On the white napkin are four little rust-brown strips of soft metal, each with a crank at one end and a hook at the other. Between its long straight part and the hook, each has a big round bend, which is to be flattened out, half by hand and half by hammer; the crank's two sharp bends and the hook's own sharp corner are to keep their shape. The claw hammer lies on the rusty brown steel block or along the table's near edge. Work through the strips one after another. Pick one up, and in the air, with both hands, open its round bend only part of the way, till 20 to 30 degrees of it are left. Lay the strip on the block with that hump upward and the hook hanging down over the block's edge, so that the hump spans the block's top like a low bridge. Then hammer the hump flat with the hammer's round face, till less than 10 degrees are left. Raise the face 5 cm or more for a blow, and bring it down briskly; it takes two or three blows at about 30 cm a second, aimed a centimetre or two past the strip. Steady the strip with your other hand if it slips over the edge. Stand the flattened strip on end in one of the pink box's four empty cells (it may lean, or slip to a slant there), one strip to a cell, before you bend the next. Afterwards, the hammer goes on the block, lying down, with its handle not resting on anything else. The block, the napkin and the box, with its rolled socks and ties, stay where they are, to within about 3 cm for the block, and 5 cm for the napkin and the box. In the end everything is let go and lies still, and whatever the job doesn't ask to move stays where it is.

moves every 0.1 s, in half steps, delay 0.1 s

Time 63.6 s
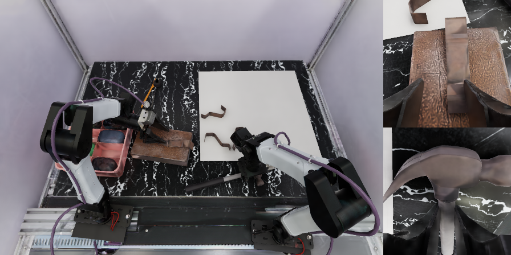C559 R548712323520598505522501403017 L478695357594529483482503402048

R497500497
R497500497
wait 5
L500490500
L500480500
L501478493499498502500
L502474488497498500500
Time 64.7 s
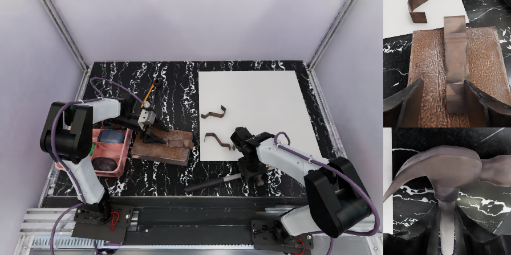C559 R548712323520598505522501403017 L478695356594530483482502402048

L504476480497496500500
L505480475497494500500
L503484484
L504490501504496498500
L503494515508496496500
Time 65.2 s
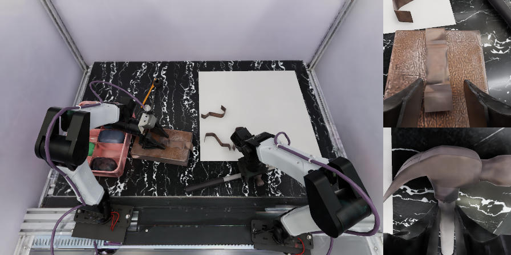C559 R548712323520598505522501402017 L478695351593531482483495402048

L504500514508498496500
L504502511508498496500
L503504513507498498500
L504508511505498497500
R498498506 L504510511
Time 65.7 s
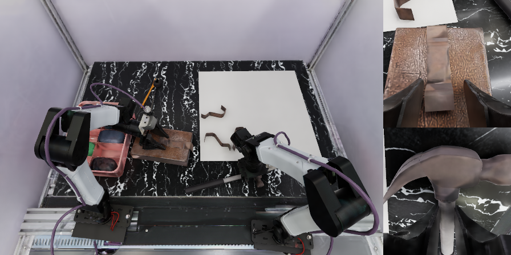C559 R548712322520598503522498402017 L478697351594531484484497401048

R498498509 L502506510
R497498510 L502500510
R497498510 L504494511
R498498509 L502494510
R498498509 L502494510
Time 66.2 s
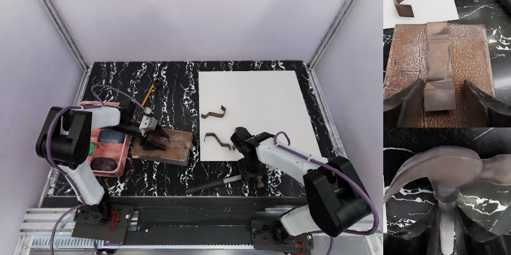C559 R548712322520598502522498402017 L478699351594531484484497401048

R500498510 L502494507
R500498510 L503494505
R500498510 L502494504
R500498510 L502496501
R500498510 L502496501
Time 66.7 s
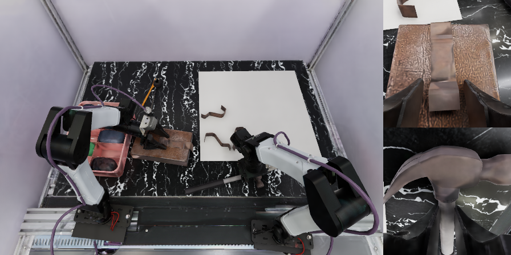C559 R548712321520598502522498403017 L478698352594531485485498401048

R500498510 L501496498
R500498510 L501496498
R498498509 L501496498
R498498509 L501496498
R498498509 L501496498
R499498507 L501496498
R501498506 L501496498
R501498506 L501496498
R501498506
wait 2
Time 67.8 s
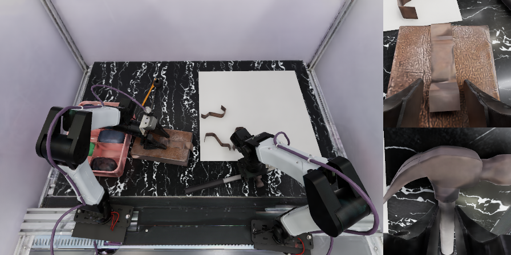C559 R548712322520598503522499403017 L478698352594530485485498401048

hold
hold
hold
hold
hold
L499500502502500501460
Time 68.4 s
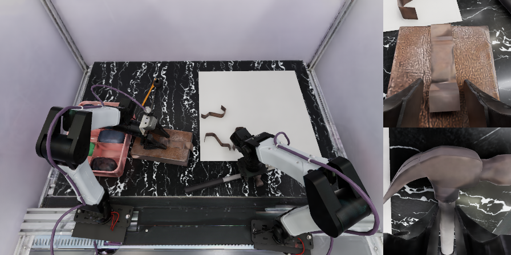C559 R548712323519598505522500403017 L478698352594530485484498401048

L500500500502500501460
L500500500502500501465
L500500500502500501472
L500500500500500500472
L500500500500500500472
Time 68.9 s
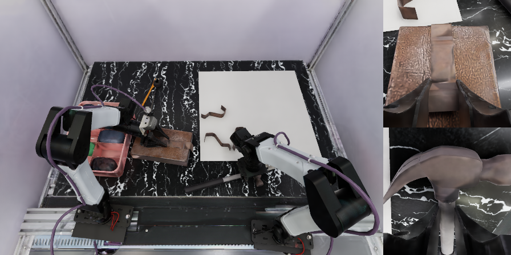C559 R548712323519598505522500403017 L478698352594530485484498401029

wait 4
L499478494496500502490
L500456487489500504490
L496422486485496509490
L493396489484494513490
L448398504477476535490
L403416514467460556490
L365436517456442570490
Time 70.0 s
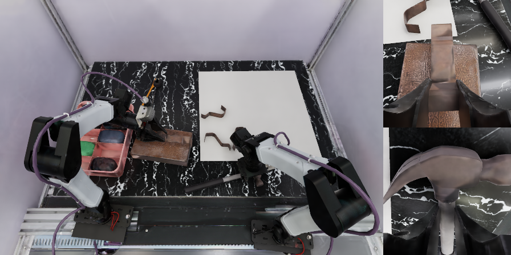C559 R548712323519598505522500403017 L476682352593534488489494401029

L341448518451432573490
L337456507449428572490
L339456498449426569490
L339460493450422568490
L337462489453420565490
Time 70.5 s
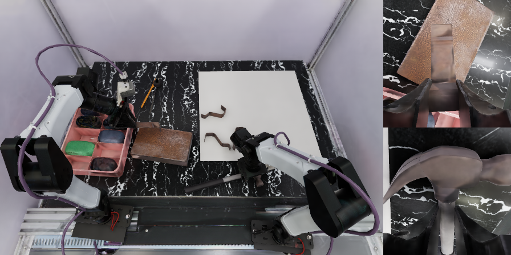C559 R548712323519598504522500403017 L450670360574566512535477409029

L334468489454418563490
L332474488457416563490
L332482488458414561490
L334494489458412558490
L334498486459410557490
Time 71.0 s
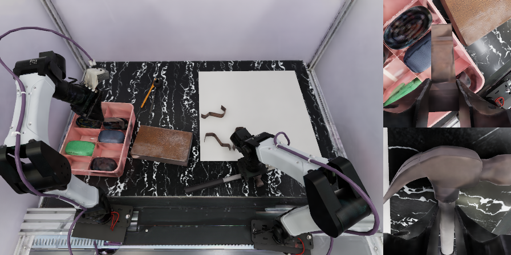C559 R548712323520598504522500403017 L422663361540589524579480443029

L336496483463410555490
L362498489469426547490
L389500495474444538490
L427502498480466528490
L451502497486480520490
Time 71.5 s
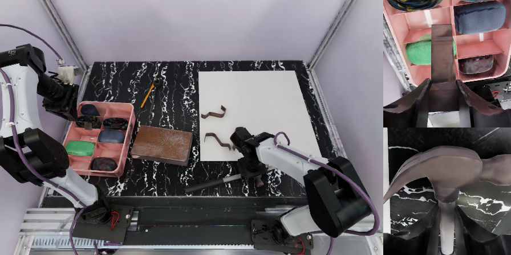C559 R548712323520598504523500403017 L398663361509598518599494484029

L465500495490488515490
L471498495494492513490
L473496499496492512490
L473496499496494512490
L476498501497494510490
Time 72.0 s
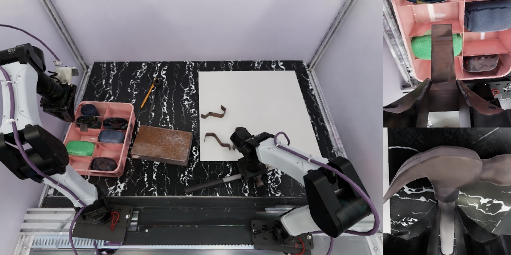C559 R548712323520598504523500403017 L396663360504599515599497490029

L484502500497496507490
L491504498
hold
hold
hold
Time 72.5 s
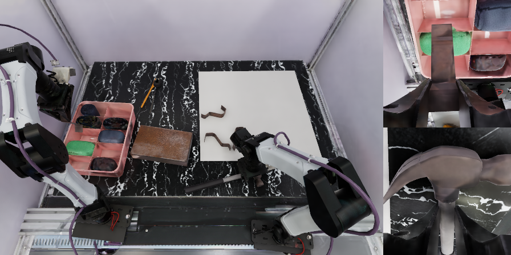C559 R548712323520598504523500403017 L393663360499599513600502492029

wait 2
R500500500499500502536 L501522511492496501490
R500500500499500502536 L501546521482492503490
R500500500500500500532 L501576527479494504490
R501506496 L503592531483496505490
R508478483493498497500 L505596522486500504490
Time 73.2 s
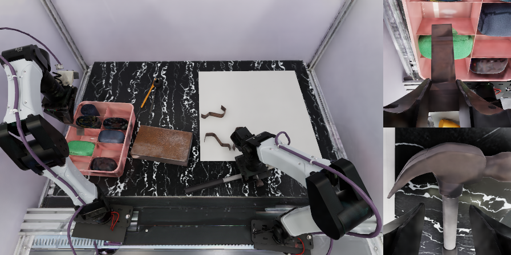C559 R548711323519598506523502403052 L392671362499600504600501495029

R514448473487496494500 L504594514486500504490
R501416514494482495500 L503578515486500504490
R489398558500468497500 L504564514485502503490
R476426606507454495500 L504544514487502503490
R475462632506444489500 L507534511490502502490
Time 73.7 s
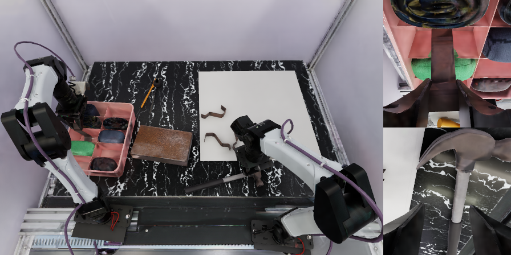C559 R545697329517598510531504405052 L393686364499600493600501496029

R478498639504438483500 L505518507493502502490
R480508649504438480500 L505508504
R481504657509438479500 L505502504
R480502664512438479500 L505498504
R483504664515438476500 L505498504
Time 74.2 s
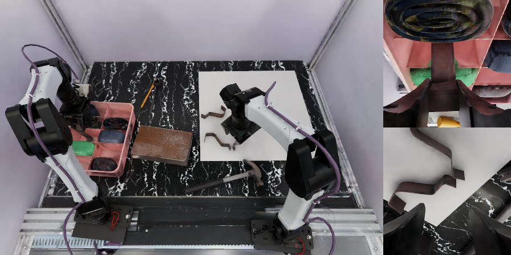C559 R538693356517597518562504422052 L393690364499599490600501496029

R485508665513440474500 L505498504
R488512648515452476500 L505498504
R491514629514464480500
R504516575508480483500
R510512542504490488500
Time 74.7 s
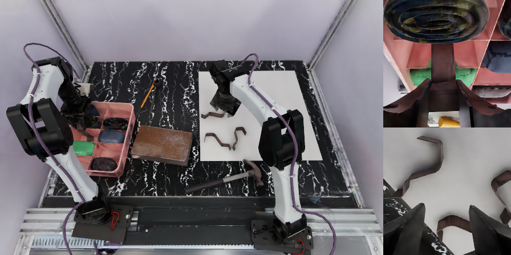C559 R531693385517593532583504445052 L394689365498599490600502495029

R516512515502496488500
R516510513502500491500
R513510516503500493500
R513512516502502494500
R510510516504502495500
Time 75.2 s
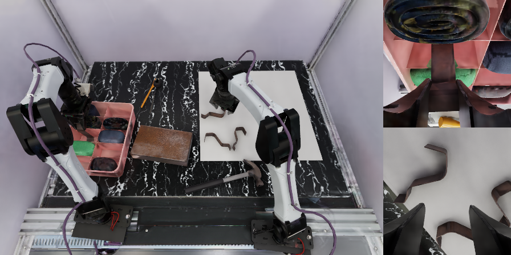C559 R532693386518593533586501448052 L394690365498599490600502495029

R507508513
R502502510
R498500506
R497500503
hold
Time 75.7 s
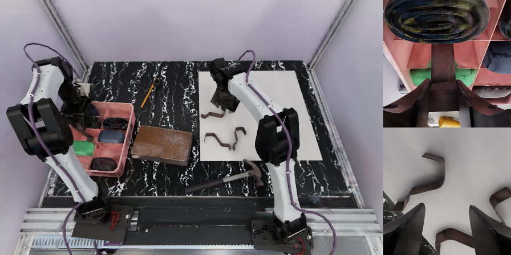C559 R533694388521592534585500448052 L394690365498599490600502495029

hold
R498502496
R498502496
R499504494
R499502494
R499502494
R498502496
hold
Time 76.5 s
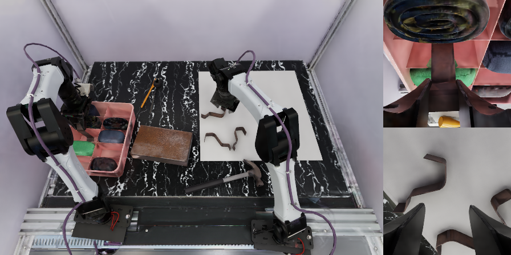C559 R533694389521592534585501448052 L394690365498599490600502495029

hold
R506510512500500500472 L500500500500500500524
R513522526501500498472 L500500500500500500524
R515544535501500498480 L500500500500500500522
R518564541
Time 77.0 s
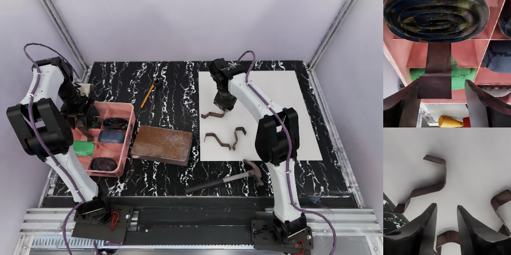C559 R533696389521592534585500448025 L394689365498599489600502495051

R514562534 L499474494511500499500
R507550526 L499452492518500499500
R502540517 L500434487524500499500
R500526516 L500440487521502499500
R501524511 L501444486521502496500
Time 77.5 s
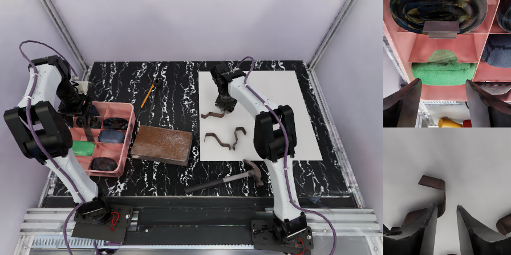C559 R535704393521592534585500447024 L393685365496600495600503495052

R502522510 L502458488517504495500
R503522505 L505462491515504494500
R503522505 L503462493517504495500
R505522504 L505462494517504495500
R505520504 L504464495517504495500
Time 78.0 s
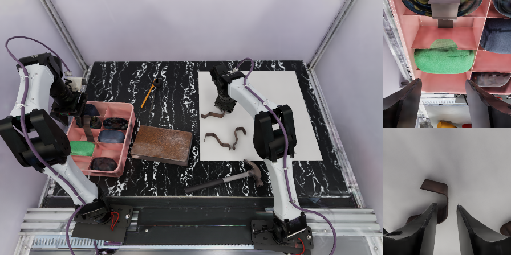C559 R535706394521591535585501447024 L393678363497600501600503496052

R505520504 L503466497515504497500
R505520504 L504466498515504497500
R506518505 L503466500515504497500
R505518504 L503472500515504497500
R506516502 L502476501513504497500
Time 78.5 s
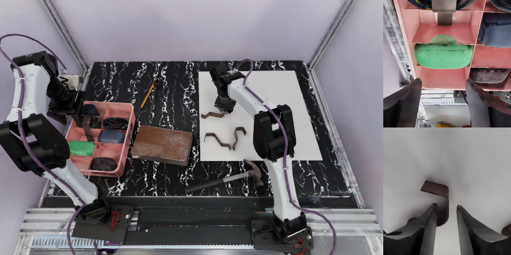C559 R535707394521591536585501447024 L393675362497600505600503497052

R506516502 L502482501510506498500
R506516502 L503486503510506498500
R506514502 L503486503510506498500
R503510500 L502486504510504498500
R500502500 L503488503508504496500
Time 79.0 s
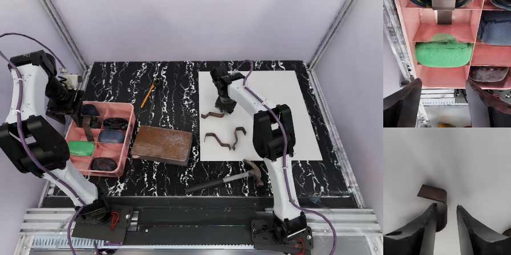C559 R536709394521591535585500447024 L394673361498600507600502496052

L502492501507502498500
R497496500 L502496501
R497496500
R497496500
R497496500 L499506502
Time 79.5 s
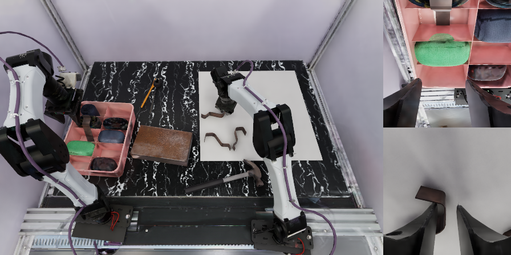C559 R536709394522591534585500447024 L394671361499599510600501495052

R497496500 L499506502
R497496500 L499506502
R497496500 L499506502
R497496500 L499504502
R497496500 L500504500
hold
R497496500
hold
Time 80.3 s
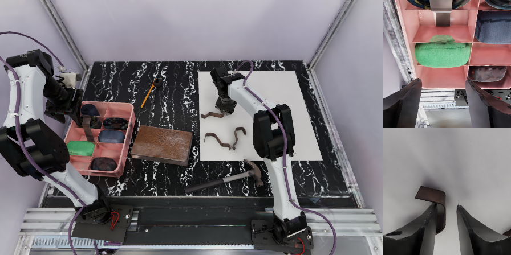C559 R536709394522591534585500447024 L394672362499599510600501495052

hold
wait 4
R499498502500500500476 L519496502502520507494
R499498502500500500476 L537492505504540511494
R499498502500500500485 L574484504510564516500
L600472504516584521500
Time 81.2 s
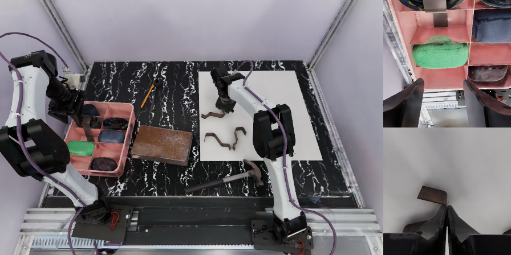C559 R536709394522591534585500447002 L397673362499599510599502486047

L614464499522592523500
L612462498524594525500
R497472487493498502498 L611468500524592525500
R496444476487496503498 L610472501523590526500
R468412454481480526498 L614474499524590525500
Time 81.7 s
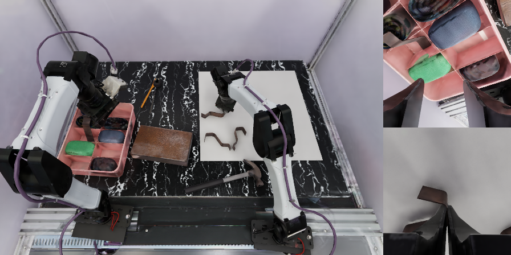C559 R536707394521592534585500448002 L423667360499597523574516435046

R442398432475466547498 L615470498527590524500
R420414405469450567498 L617468495529590521500
R410408399473444581498 L620464495532590521500
R409406396480442592498 L624464493533590519500
R413416385481442593498 L627464492535590518500
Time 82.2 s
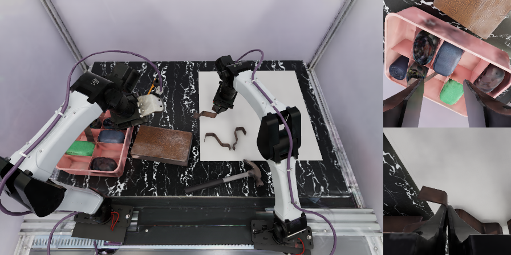C559 R525693384487597521591520464002 L450663355508593535522533408046

R413424385484442595498 L629462486536590516500
R414426390489444596498 L632460483539590516500
R432436406493456582498 L636456479541590513500
R449442420496466569498 L640452477542590508500
R468452451501478547498 L644454475544588502500
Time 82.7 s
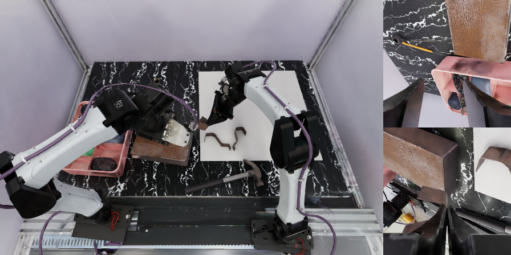C559 R513685364441581497580558483002 L476658347524588541465547419046

R481460472504486534498 L648454473544588500500
R490466487505492522498 L620490495534562499500
R495472491505496517498 L590528513522538502500
R498476490504498514498 L554536523513516503500
R498476490504498514498 L535524521509508502500
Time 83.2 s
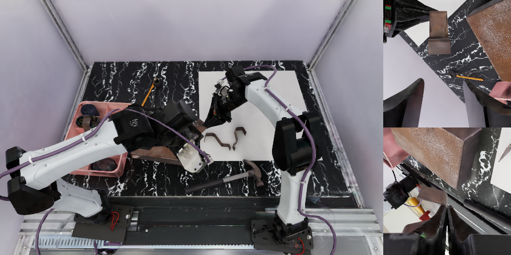C559 R510683360432573493573567487002 L496658341541582541435557450046

R499478492504498511498 L523498516508504496500
R498484496504498508498 L518488512507502495500
R498494499 L512490510505500497500
R498504499 L511492509
R501506498 L511492509
